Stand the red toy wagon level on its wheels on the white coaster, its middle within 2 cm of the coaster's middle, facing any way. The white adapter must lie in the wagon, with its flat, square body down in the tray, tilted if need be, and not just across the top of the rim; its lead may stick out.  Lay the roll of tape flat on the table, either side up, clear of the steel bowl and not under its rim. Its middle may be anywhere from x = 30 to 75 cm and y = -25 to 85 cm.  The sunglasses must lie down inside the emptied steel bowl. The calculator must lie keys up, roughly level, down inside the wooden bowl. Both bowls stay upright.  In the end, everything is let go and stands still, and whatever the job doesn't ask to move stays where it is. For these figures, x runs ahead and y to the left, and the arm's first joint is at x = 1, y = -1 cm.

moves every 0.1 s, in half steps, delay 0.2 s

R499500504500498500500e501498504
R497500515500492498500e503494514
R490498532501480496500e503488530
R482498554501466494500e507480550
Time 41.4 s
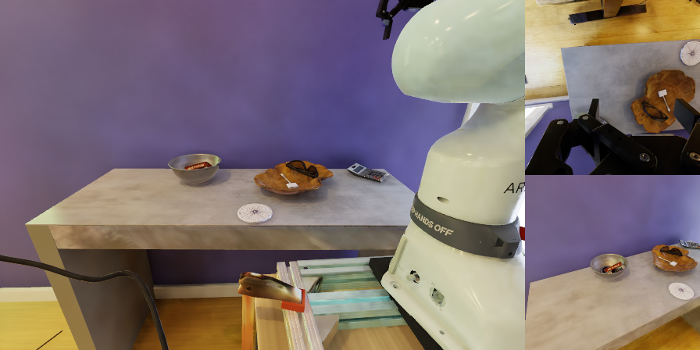C522 R580485413494600496400494506087e571420296

R474496580502452489500e508472576
R464498604502440487500e508468600
R454502624499430486500e504466623
R438510640499420484500e498466643
R420518653497410482500e489472659
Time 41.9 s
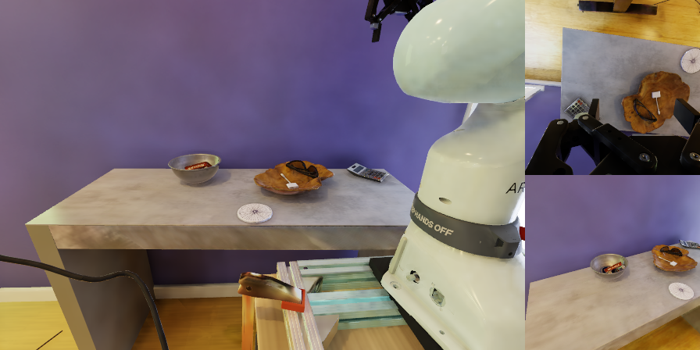C522 R575485422498600498402498482087e572417305

R400528663497402482500e479480671
R377538669497394482500e468492679
R354552669495388483500e455504683
R335566665495382483500e443520685
R315580656493380483500e430534682
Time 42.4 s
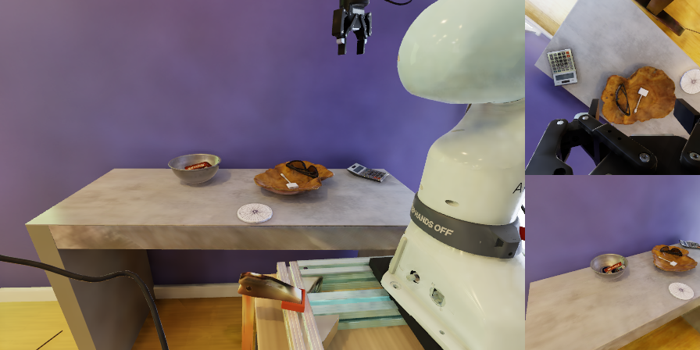C522 R557491447509600500429507430087e570413329

R297594643493378483500e419550676
R284606627491378485500e408566665
R274616609492378487500e398578653
R271624591492380487500e393590638
R273628570494384489500e390600620
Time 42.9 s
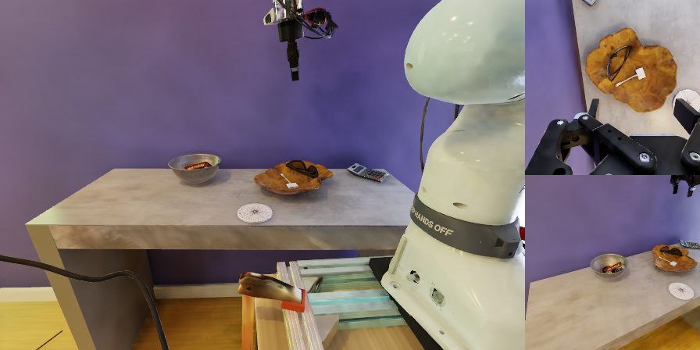C522 R519509469516598506499506400087e557419357

R278632551494390491500e391606604
R286632531495396493500e394610587
R300628517495402493500e399610570
R318620505495410495500e407608556
R337608500497420496500e417602544
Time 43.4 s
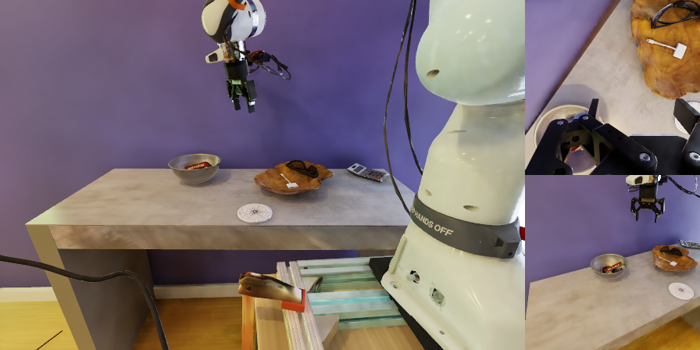C522 R478535474515598512565499424087e539435376

R359594496497430496500e429594533
R386576497500442498500e442582525
R411556500500454500500e455566519
R438534507502468500500e470548512
R462512515502480502500e481530510
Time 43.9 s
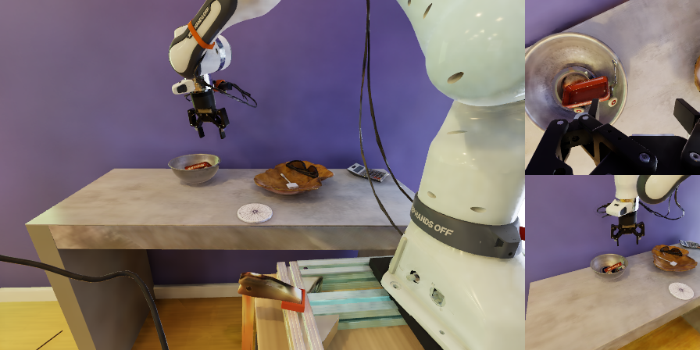C522 R451556468512598514592494461087e525450382

R477498518502490502500
R485492519502494502500
R487492517
R490494512
R492496512
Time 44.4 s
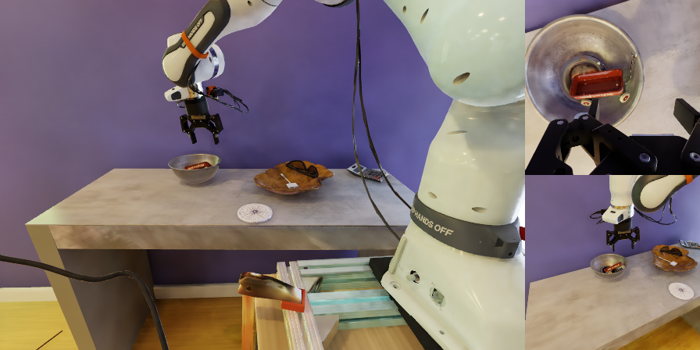C522 R446560468511598515595494469087e522454383

R494498509
R495498507
hold
hold
hold
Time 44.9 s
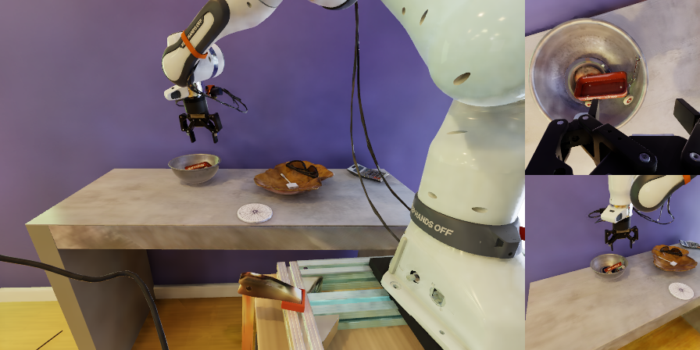C522 R444559470510598516596495471087e522455384

R503500495
R503498495
R503498495
R504498497
R504498499
hold
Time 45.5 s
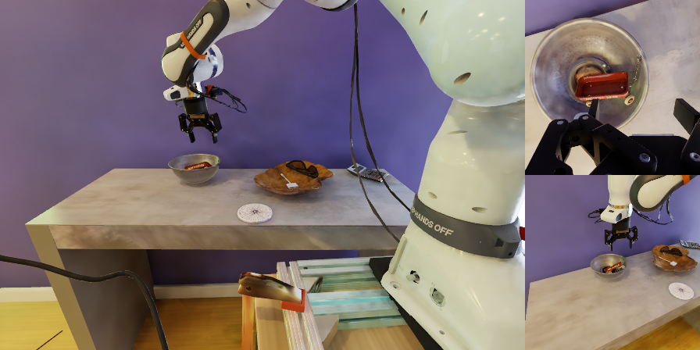C522 R444559470510598516596495471087e522456384

hold
hold
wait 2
R501528504493500495460
R500556512486500490460
R495572519484500489460
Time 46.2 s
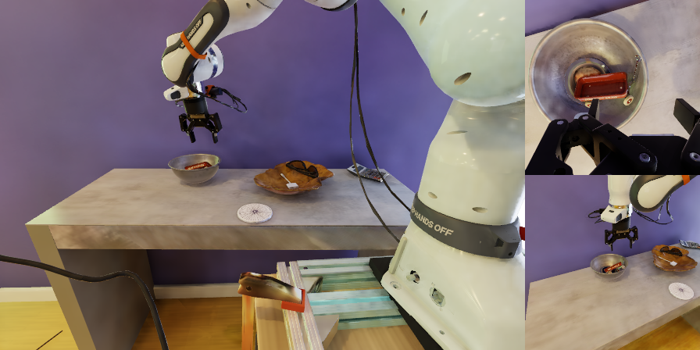C522 R445560470511598515596494471085e521457384

R490584522484500493460
R486582521487500498460
R485572519490500500467
R486550515494500501477
R488538512496500503487
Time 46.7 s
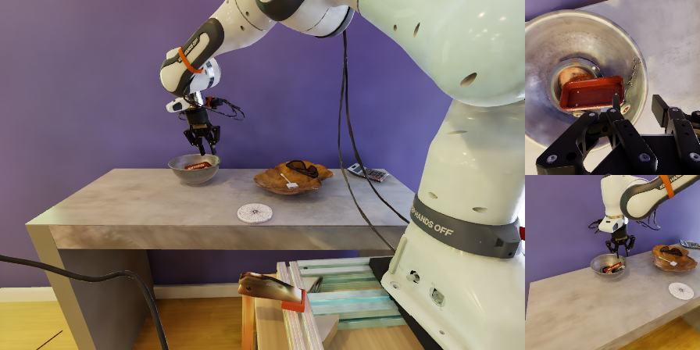C522 R447570471519598508595484472037e518468387

R490530510
R493528507
R495524505
R497524505
R497526505
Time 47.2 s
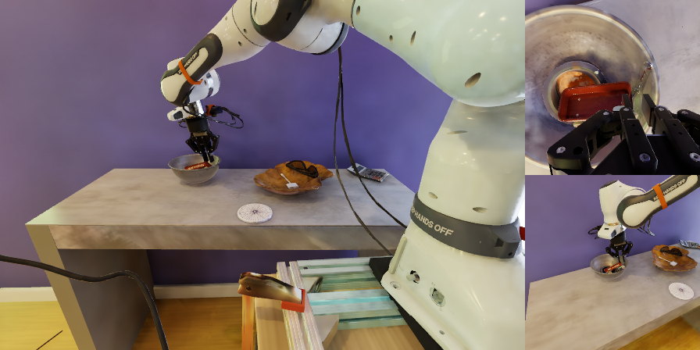C522 R446576472519598506594483472019e516475389

R495528507
R495528507
R493522507499500506500
R492518510499500506500
R490514510499500506500
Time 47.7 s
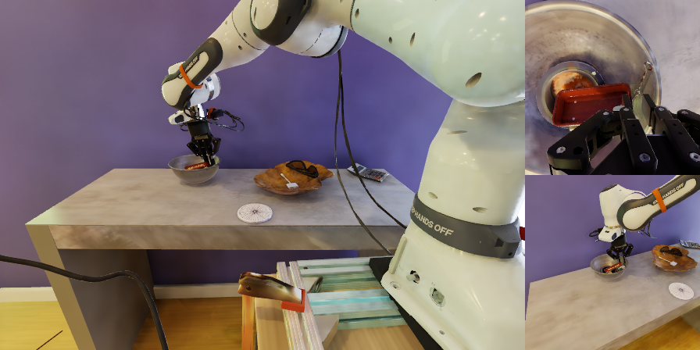C522 R447579472520598506594482472019e516476389

R490512510499500506500
R489512508499500506500
R491512508499500506500
R493510507
R493508507
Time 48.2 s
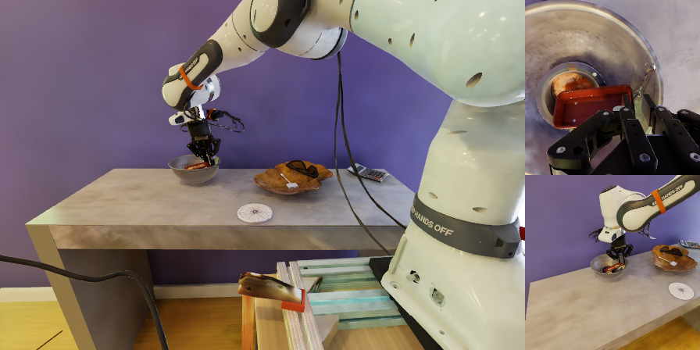C522 R447580472520598506594482472019e516477389

R495506505
R496502503
hold
hold
hold
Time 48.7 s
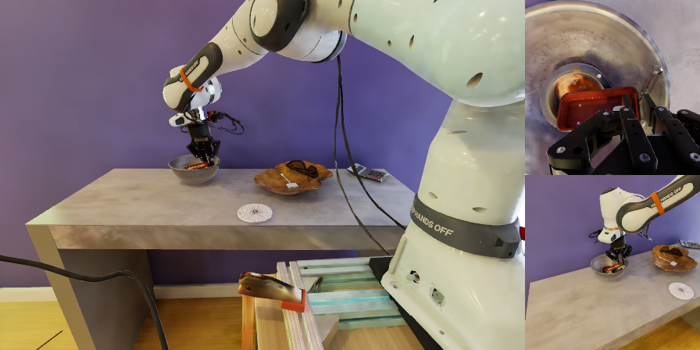C522 R446581473518598506595484472019e516479390

hold
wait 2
R502500498500500500481
R502500498500500500481
R502500498500500500485
R501500496500500500495
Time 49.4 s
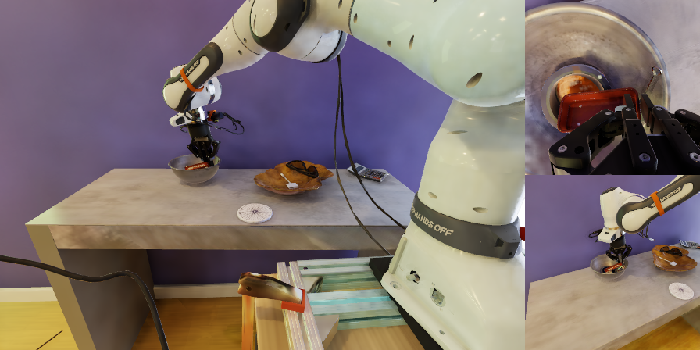C522 R446581474518598506595485472010e516479390

hold
hold
hold
R504498497
R504498497
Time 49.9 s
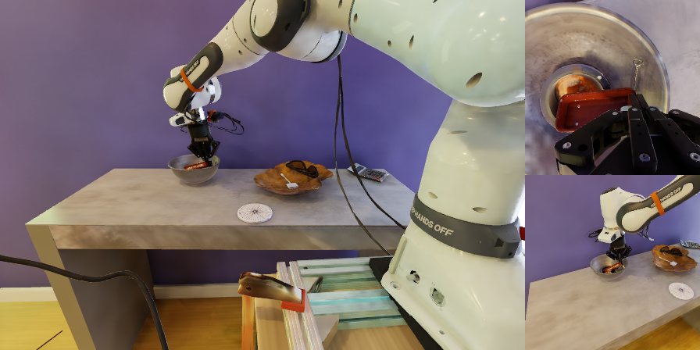C522 R446581474517598506595485472004e516479390

R504498497
R504498497
R500478498
R498458498
R494430501
R494406503
R500380500507512493497
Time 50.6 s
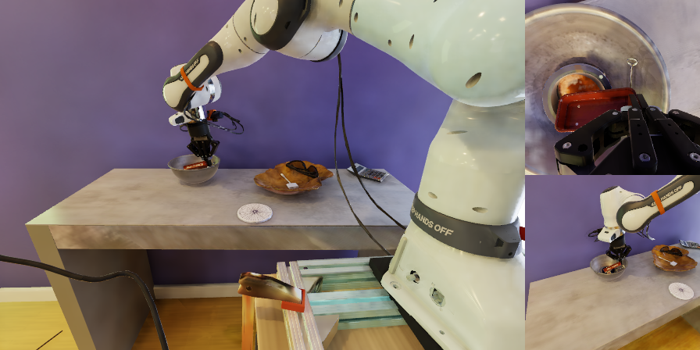C522 R445580474516598506595486472004e516477389

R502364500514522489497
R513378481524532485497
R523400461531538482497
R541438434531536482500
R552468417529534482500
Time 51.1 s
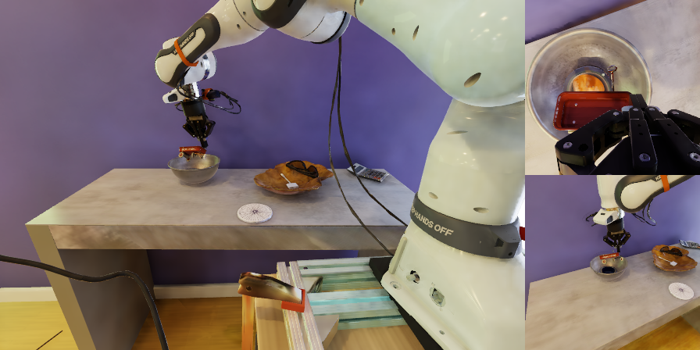C522 R443562474517598510593488465002e517470387

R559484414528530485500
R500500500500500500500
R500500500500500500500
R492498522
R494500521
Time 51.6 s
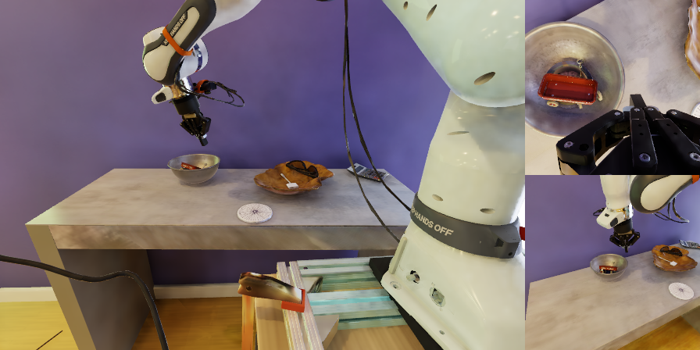C522 R447556461528594519584486448000e517454377

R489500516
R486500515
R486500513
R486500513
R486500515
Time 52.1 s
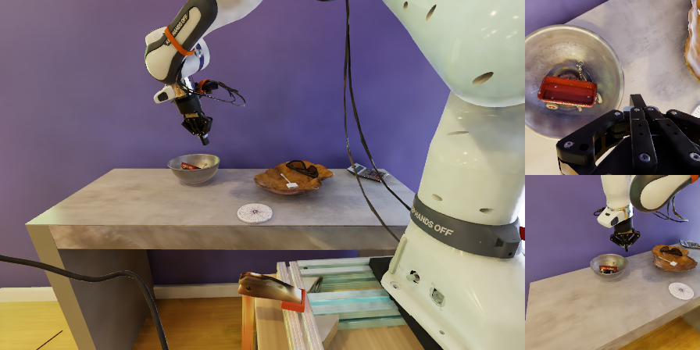C522 R448556462527594518585485449000e517454378

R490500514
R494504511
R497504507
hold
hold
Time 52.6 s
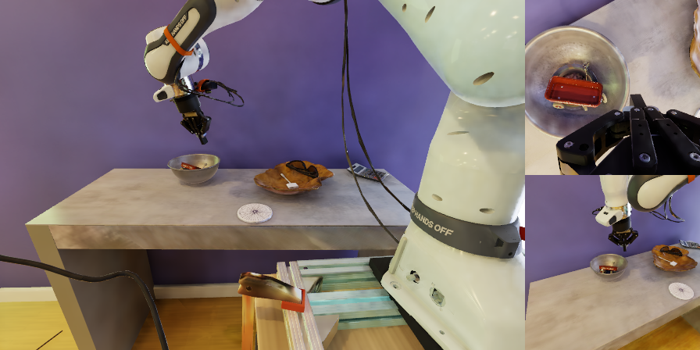C522 R446556463526595518585487449000e517455378

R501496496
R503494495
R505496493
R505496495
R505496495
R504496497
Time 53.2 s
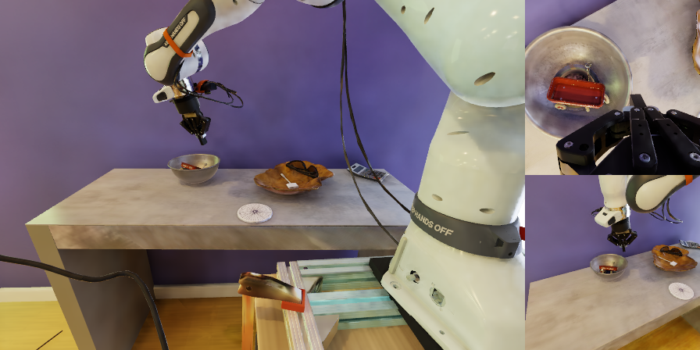C522 R445556464526595519585487449000e516456379

R504496497
R504496497
R502496498
R500486498504508511519
R500476498508514521519
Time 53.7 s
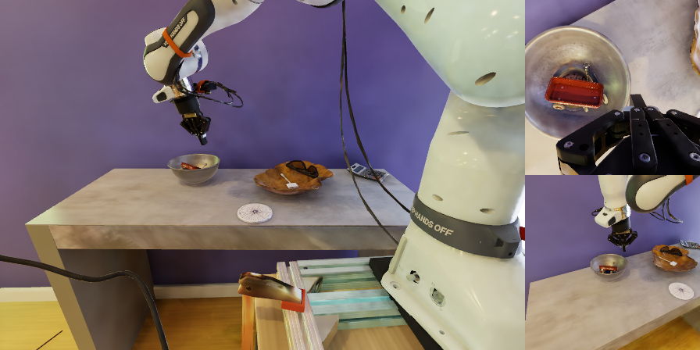C522 R446556464526595518585486449000e516456378

R492482499514520530515
R491494496515524536505
R488514488515524536500
R485526484512522532500
R485530484511518528500
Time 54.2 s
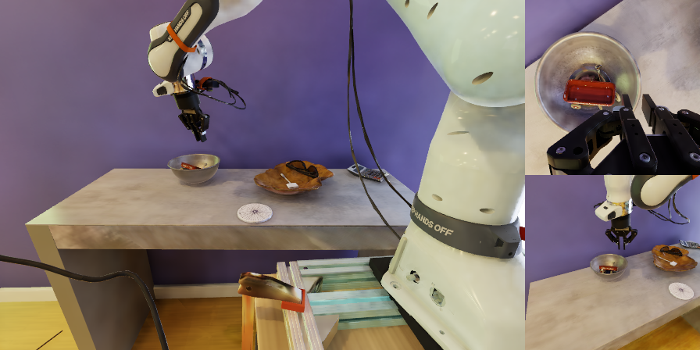C522 R442554465516596522581500442019e518452377

R489524484508514523500
R492518487506512519500
R492514489505512517500
R490510490507512517500
R488512490508512519500
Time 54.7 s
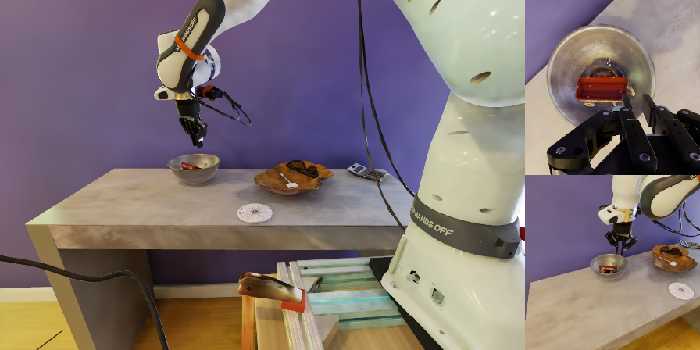C522 R439559465505596526575514435019e520449376

R490512488508510519500
R492512487507510515500
R495506487504506511500
R497500486503504508500
R498498488503502508500
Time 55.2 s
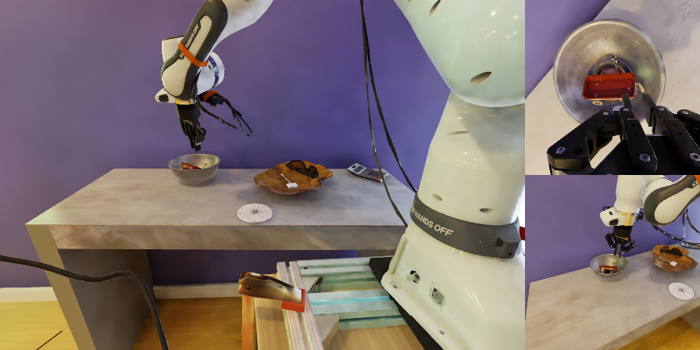C522 R437561465499596529570521432019e520449377

R500496488503502506500
R500498488503502506500
R500498488503502506500
R502498489
R503498493
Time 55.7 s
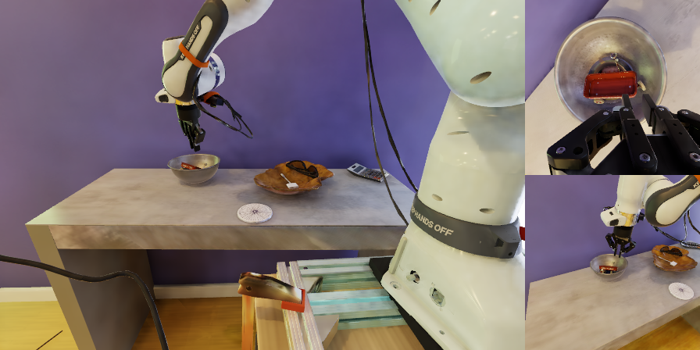C522 R437561465498596529569523431019e520449376

R504498497
hold
hold
hold
R499502504
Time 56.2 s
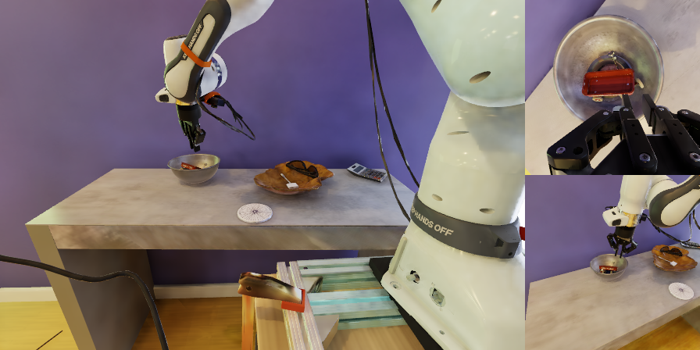C522 R437561463496595530568525431019e521447375

R498502502
R498502502
R498502502
R498502502
R498502502
R498502502
R496502503
R496502503
R496502503
R496502503
R496502503
R496502503
R499532508493500495500
R501560514488500490500
R501574518483500487500
R500580520484500489500
R495574519484500493500
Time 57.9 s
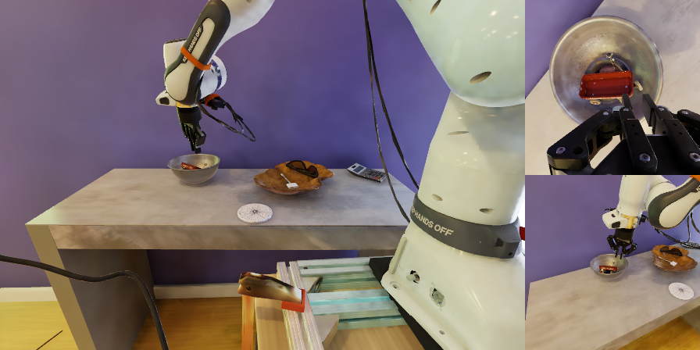C522 R438563463498595530568523431019e520448376

R493562516487498494500
R492542510489498496500
R491532506489498498500
R492526503490498500500
R496524501490498500500
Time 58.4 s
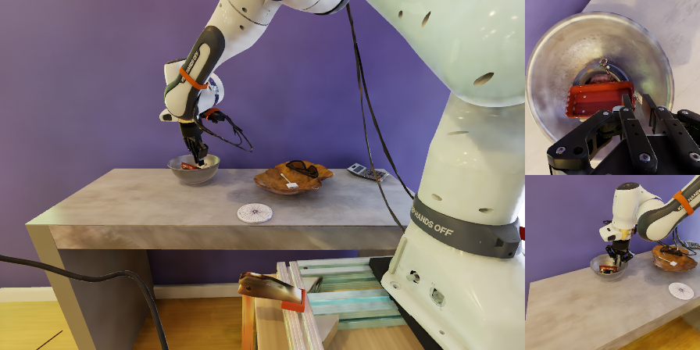C522 R438577467503597526569517429019e516460381

R498520498492498499500
R498520498492498499500
R498520498492498499500
R498522500492498499500
R498520500492498499500
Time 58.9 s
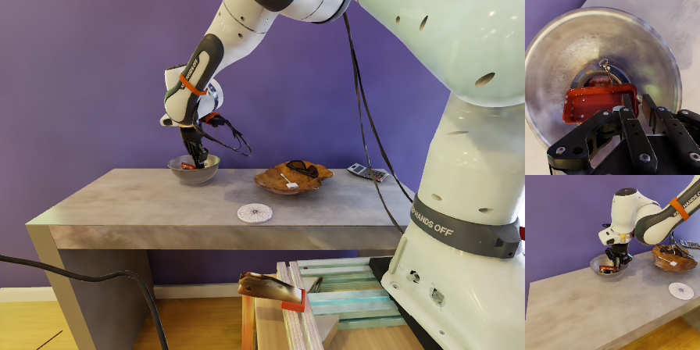C522 R438580468504597525568516429019e515463382

R498516500492498499500
R498510500492498501500
R498506498492498501500
R498504498492496501500
R497502496492496501500
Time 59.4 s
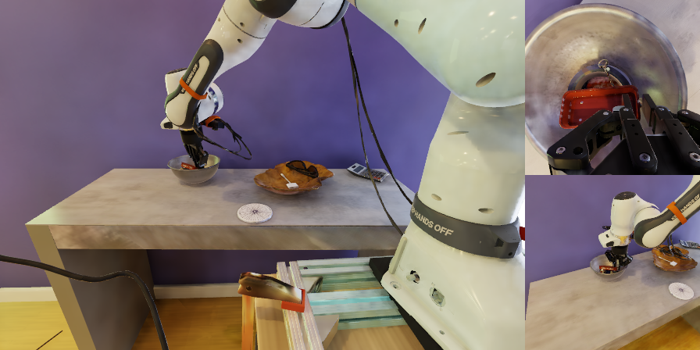C522 R438583468504597525568515429019e515465383

R497504496492498501500
R499504496494498499500
R499502496
hold
hold
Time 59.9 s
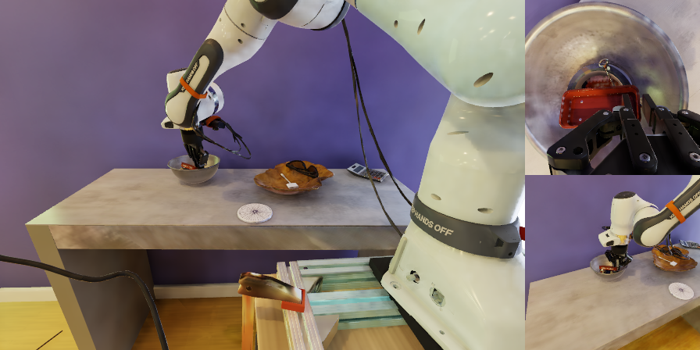C522 R438583468503597523569514429019e515465384

hold
hold
hold
hold
R502500502500500500481
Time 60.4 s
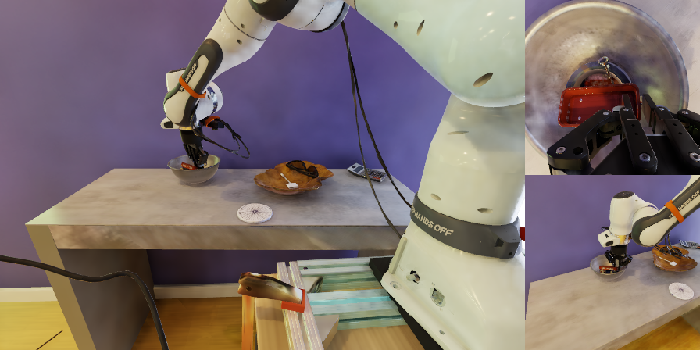C522 R438583468504598522570513429019e515466384

R502500502500500500481
R502500500500500500485
R500500500500500500495
hold
hold
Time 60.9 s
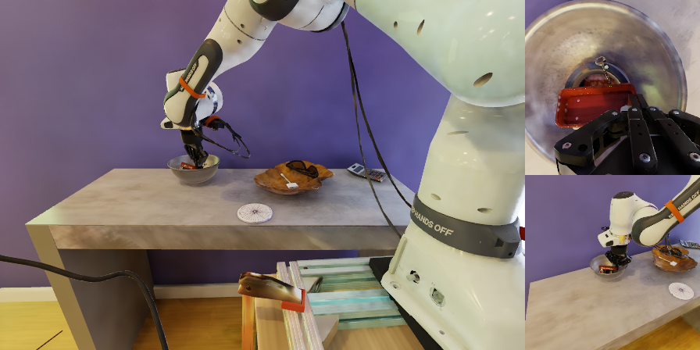C522 R438583468504598522570513429004e515466384

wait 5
R498480502
R497462507
R496436509
R496414509
R499386504503510495496
R502366500506518491496
R514376477509528484496
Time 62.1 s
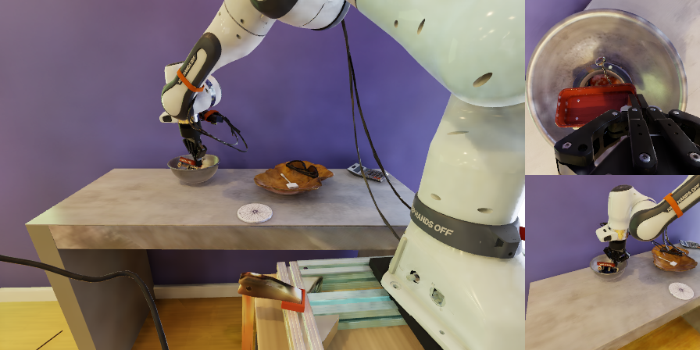C522 R437577470504597522569513429004e515464383

R523394457514538477496
R537436434516538477496
R547468422518534476496
R556488418516530479496
R570500416515528481496
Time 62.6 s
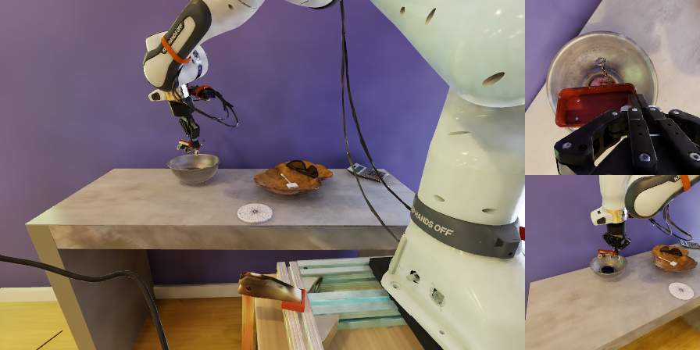C522 R437559465517596523559509419004e514457377

R576502417515526483496
R578502416516526485496
R577502412516526485496
R577502411515526483496
R575500409517524483496
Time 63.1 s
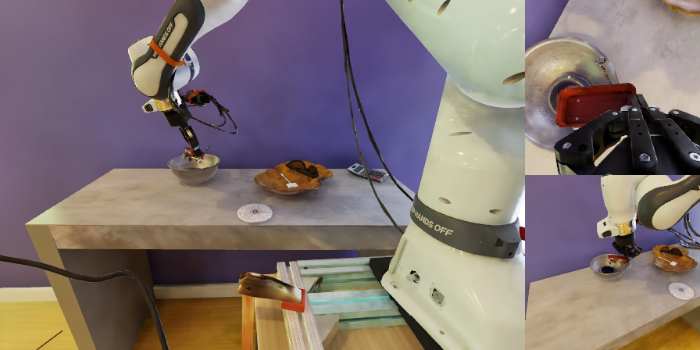C522 R444563449530592524547508412004e512451369

R573500411517524483496
R573502411517524485496
R574502415517524485496
R574502417517524485496
R572500418519524484496
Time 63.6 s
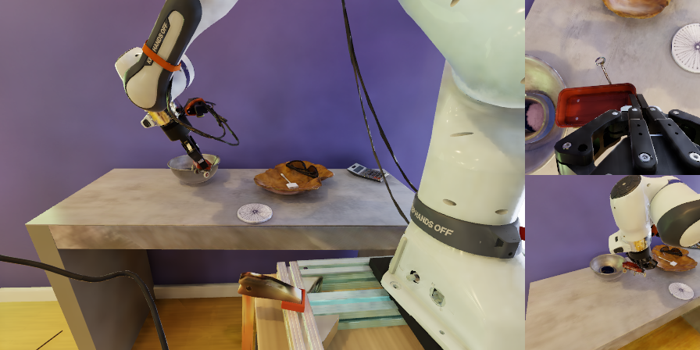C522 R453568433542588523535508407004e511447362

R570500418519524484496
R568500418519524484497
R568500418519524484497
R565500425518522487497
R553494445515518491497
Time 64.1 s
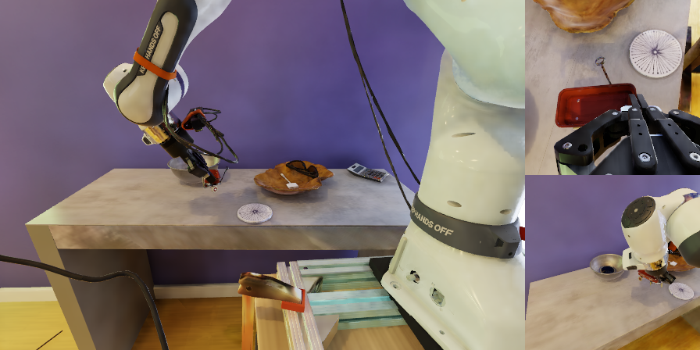C522 R461572418553582521523510403004e510446357

R548492452513516492497
R545488457513516494497
R541488460511516494497
R538488463511514494497
R535488467511512496497
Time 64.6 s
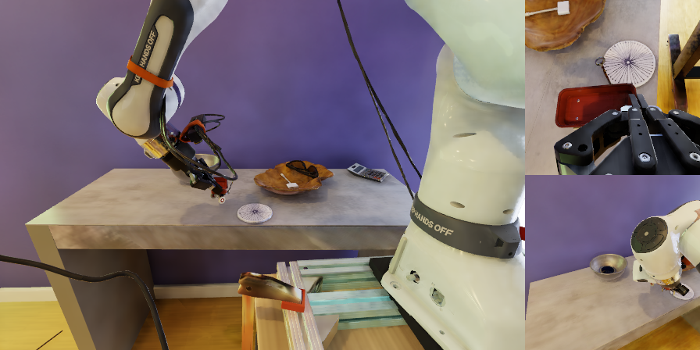C522 R468576406561576520514514402004e508445353

R531488472509510496497
R530488474509510496497
R528486476509510496497
R528488476509510496497
R526488477510508498497
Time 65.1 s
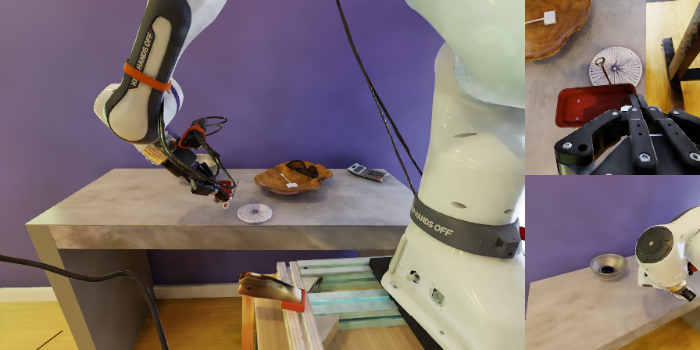C522 R471577401564574518510515402004e508445352

R523488483510506498497
R522486488508506499497
R519484490508504499497
R519484492508504499497
R519484494508504501497
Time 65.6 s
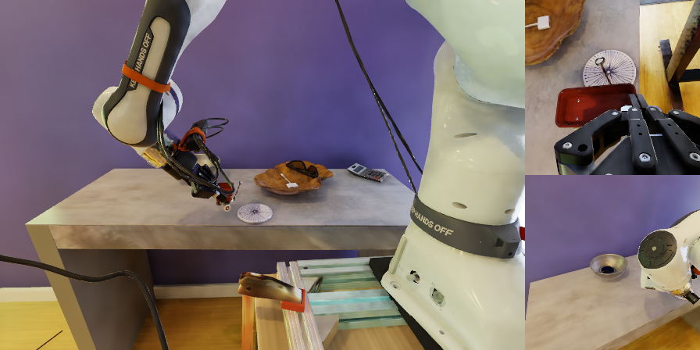C522 R472577399566573517508516402004e507445351

R517484495508504501497
R515484495506504501497
R512486498
R507490503
R503494504
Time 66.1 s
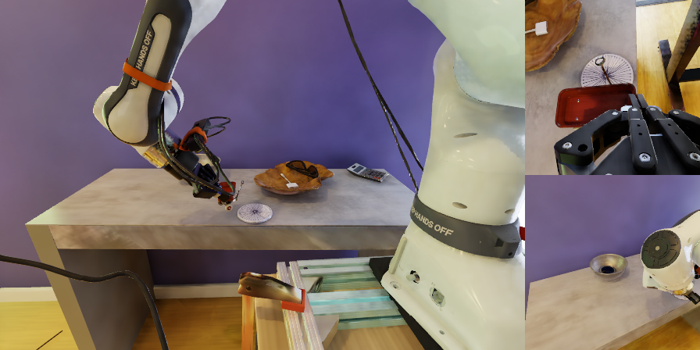C522 R474576398566573517506518402004e508444350

R501500506
R499504506
R497506505
R496506503
R494506503
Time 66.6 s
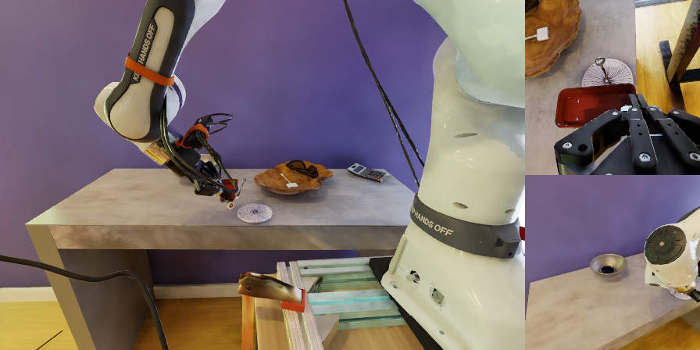C522 R475575398566573517506519402004e509443350

R494506503
R494506503
R494506501
R496506501
R496506501
R498504500
R498504500
R498504500
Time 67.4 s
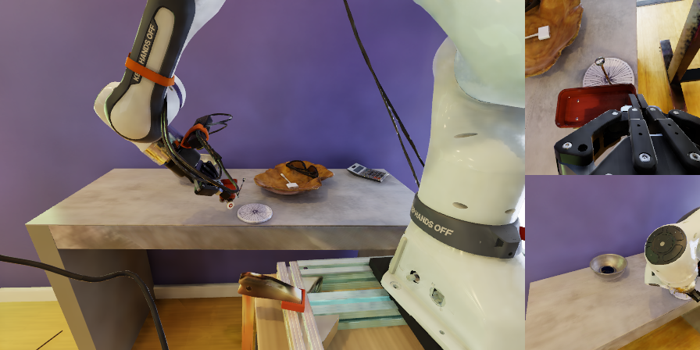C522 R475575398566573518506519402004e509443350

hold
hold
hold
hold
hold
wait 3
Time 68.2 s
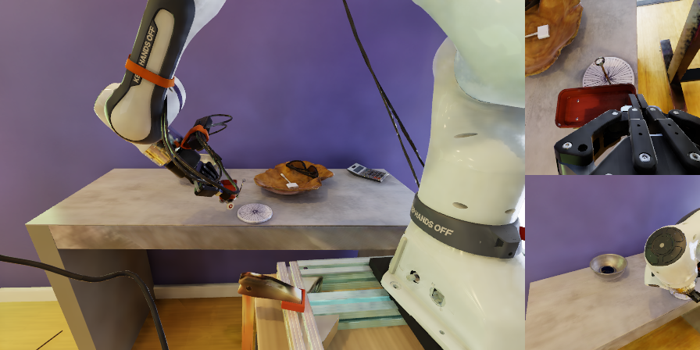C522 R474575398566573518506519402004e509443350

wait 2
R530508507
R557516514
R572520517
R581522518500502500497
R578518514
R569512510
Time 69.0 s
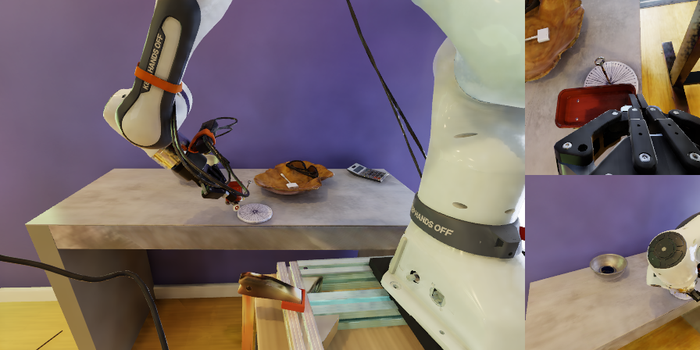C522 R480578400567572519506519402004e509443351

R551502503
R540502499
R532500498499502506497
R530502498499502506497
R530502498
